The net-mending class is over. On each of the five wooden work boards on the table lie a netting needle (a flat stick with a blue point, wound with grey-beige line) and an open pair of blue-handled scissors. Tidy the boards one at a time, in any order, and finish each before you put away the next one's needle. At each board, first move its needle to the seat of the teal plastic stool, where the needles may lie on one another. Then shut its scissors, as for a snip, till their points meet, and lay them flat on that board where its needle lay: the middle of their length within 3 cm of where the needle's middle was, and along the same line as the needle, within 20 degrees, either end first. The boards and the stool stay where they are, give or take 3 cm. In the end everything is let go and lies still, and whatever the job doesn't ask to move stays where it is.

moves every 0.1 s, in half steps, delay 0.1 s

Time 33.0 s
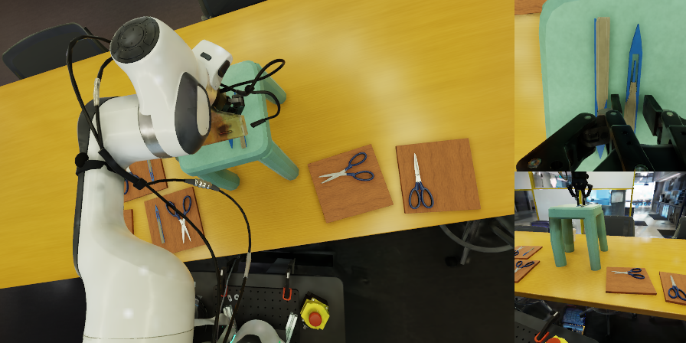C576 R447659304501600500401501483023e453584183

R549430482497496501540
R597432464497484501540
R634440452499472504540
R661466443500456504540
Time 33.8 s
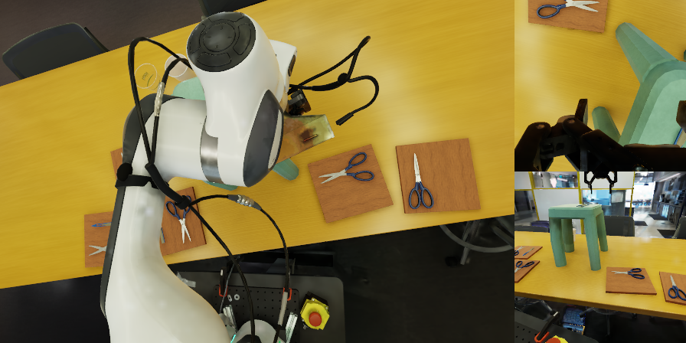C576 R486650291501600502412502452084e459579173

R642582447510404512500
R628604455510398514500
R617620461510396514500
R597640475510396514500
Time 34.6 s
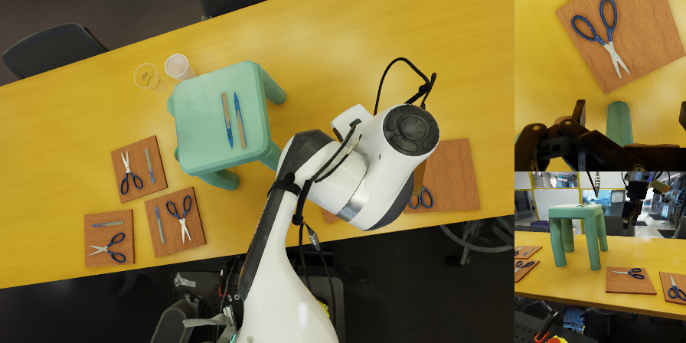C576 R520688275488599500488498401084e472585176

R525688518503426508500
R513678522504442506500
R506668524503454503500
R502646524503468503500
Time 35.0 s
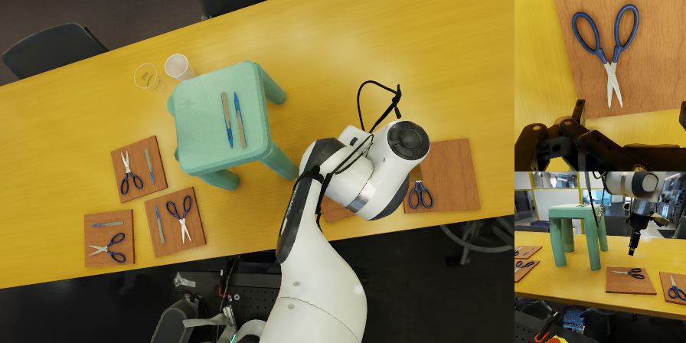C576 R522715275486599496518499402084e480593185

R500630523504478501500
R500606522504486501500
R503590520502490501500
R504566519502492501500
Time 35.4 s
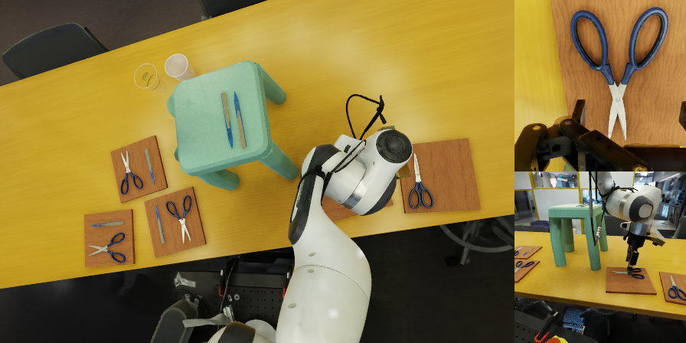C576 R521732276485599496524499403084e485600190

R506550519502492501500
R507532522503492499500
R509520523503492499500
R509514521502494501500
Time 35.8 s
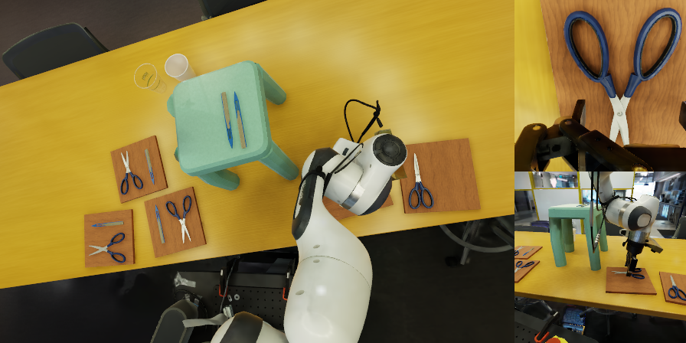C576 R521737276485599496524500403084e486603192

R507512520502494501500
R507512520502494501500
R507512520502494501500
R506512517
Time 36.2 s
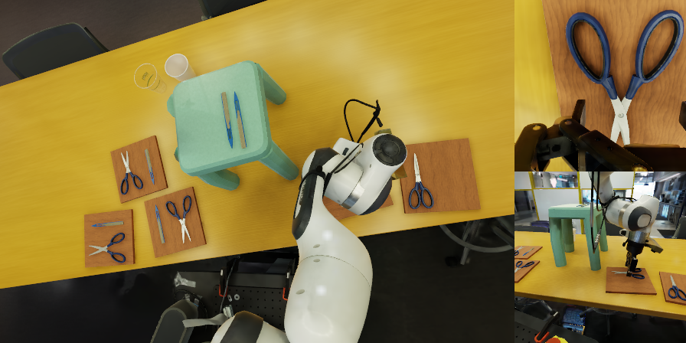C576 R521737276485599496525500403084e486603192

R505510515
R503506508
R501502503
hold
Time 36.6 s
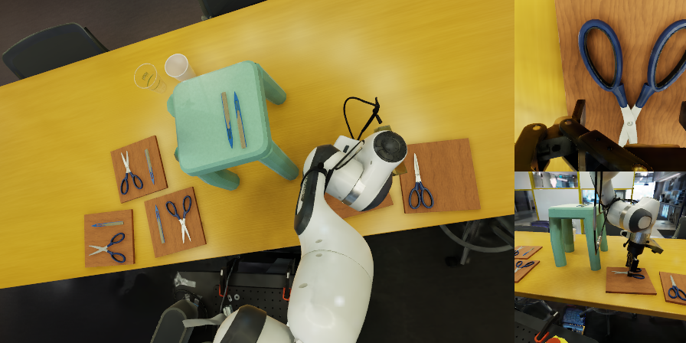C576 R522739279485599497527501404084e487605194

R500496496
R498496495
R498496495
R498496495
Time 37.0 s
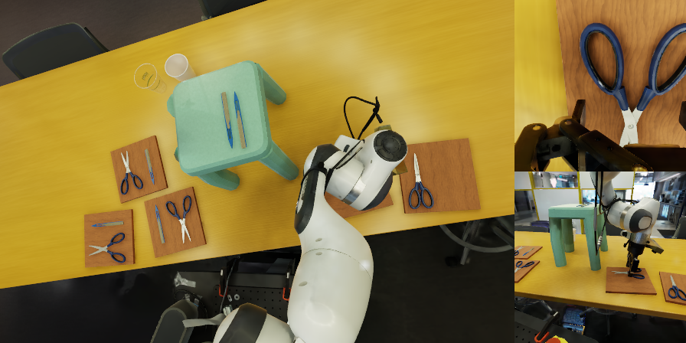C576 R522739279486599497527501404084e487606194

R496496494
R496496494
R497496497
R497494497
R499494497
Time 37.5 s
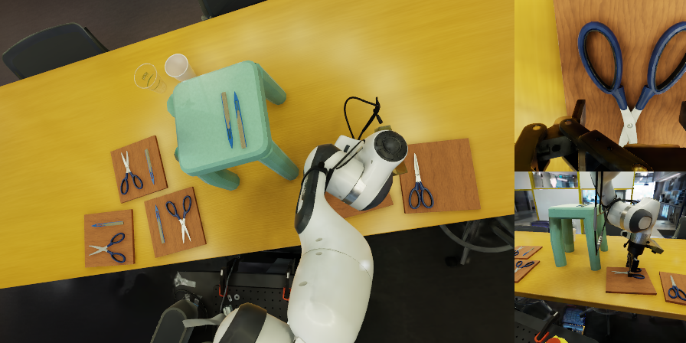C576 R522739278485599496527501404084e487605194

R499494497
R499496497
R499496497
hold
hold
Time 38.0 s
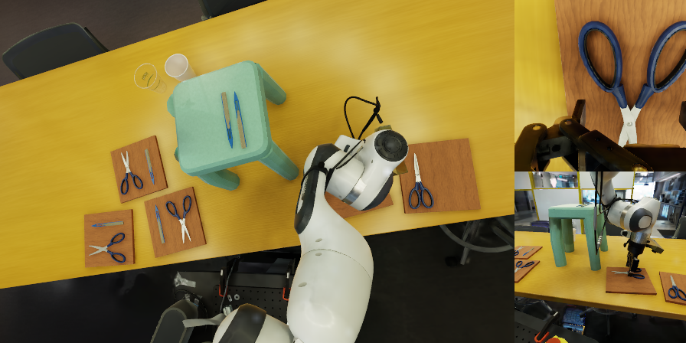C576 R522738278485599496527501404084e487605194

hold
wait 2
R499502497500500500460
R499504497498500499460
R498504499500500500460
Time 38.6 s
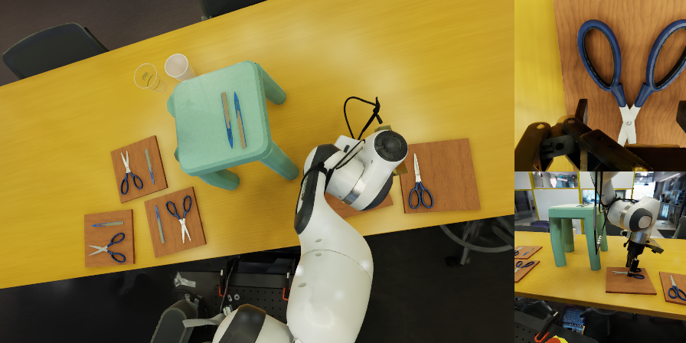C576 R522738278485599496527500404071e487605194

R500506500500500500460
R500506500500500500460
R502504501501500498460
R501504503501500498460
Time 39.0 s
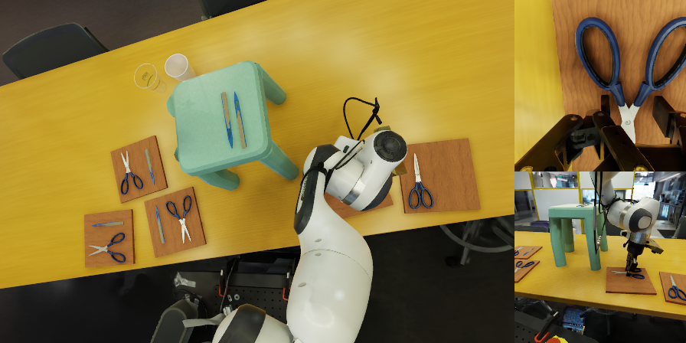C576 R521738278485599496527500404032e487605194

R503504503501500498468
R501504503501500498477
R503504503501500498478
R504494501501500498478
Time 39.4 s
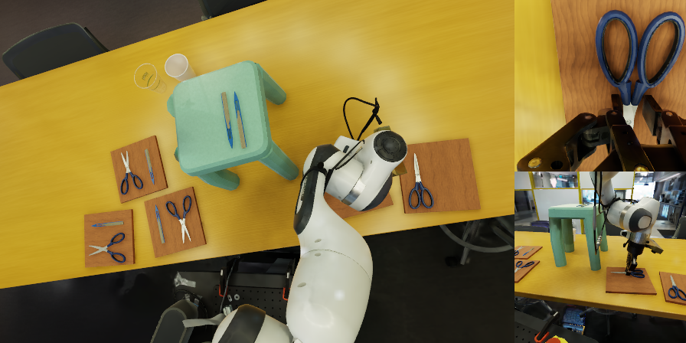C576 R521738278485599496527500404023e486604193

R504482500
R509470482
R514458463
R523460429
R528466404
R529484395
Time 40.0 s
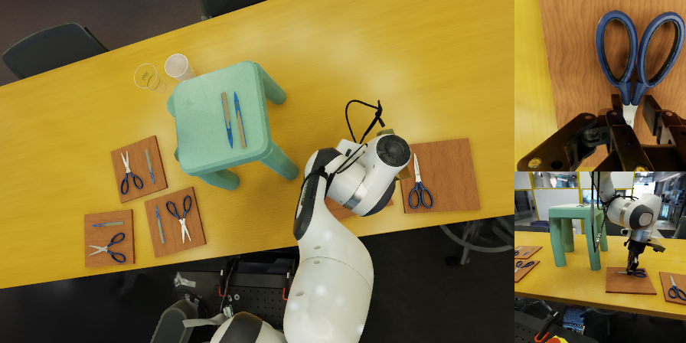C576 R524735271486599495527499404023e486601190

R526498399
R516512425
R507520447
R502518473
